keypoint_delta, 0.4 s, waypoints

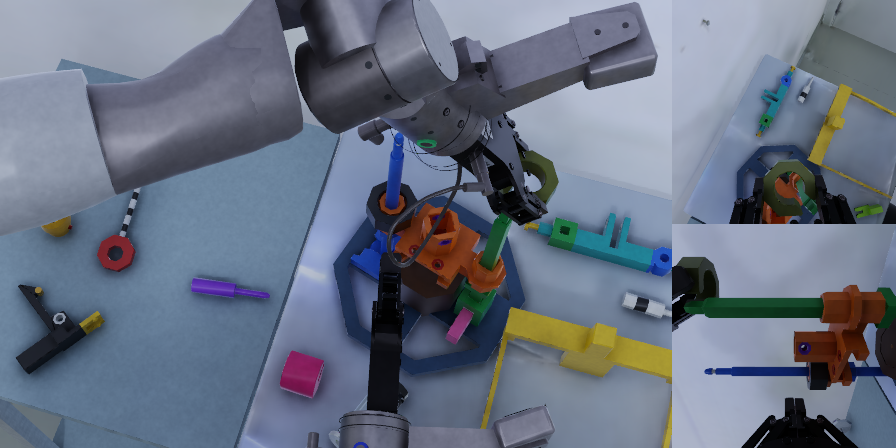R 48 872 349, 7 -1 100, 0 100 1, 0. L 152 775 384, 50 86 9, 19 -1 -98, 46. Camera 1031, 0 91 41, 100 0 0

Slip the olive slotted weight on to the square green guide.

R500500500500500501500500501 L497499495491501544508501456
